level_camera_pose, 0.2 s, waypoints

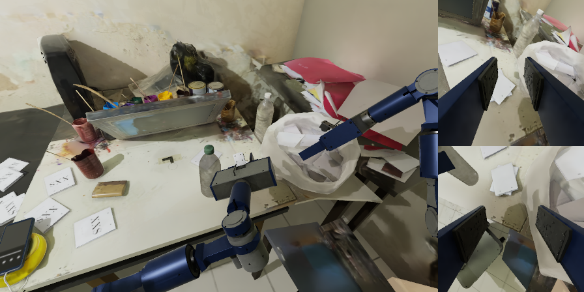R 278 441 461, -48 85 23, 72 24 65, 57. L 86 468 454, 18 40 90, 91 -41 0, 30. Base. Camera 643, 0 67 74, 100 0 0
R569610365452585523572524565057 L522617364518540590591459500030 B500500500

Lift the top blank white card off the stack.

R569614365452585523572524565058 L522621364518540590591459500030
